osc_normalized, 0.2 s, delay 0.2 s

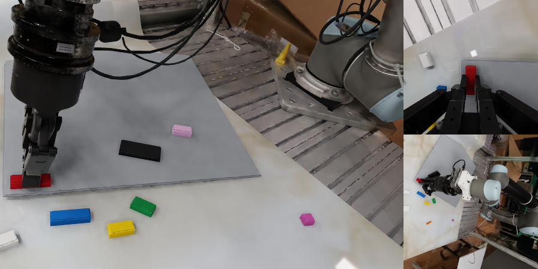R 675 -53 28, 20 7 -98, -39 -91 -15, 15. Camera 833 290 427, -65 -45 -61, -70 67 25

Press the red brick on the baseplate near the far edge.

[-0.021, -0.003, -0.015, 0.000, 0.000, 0.000, 0.99]
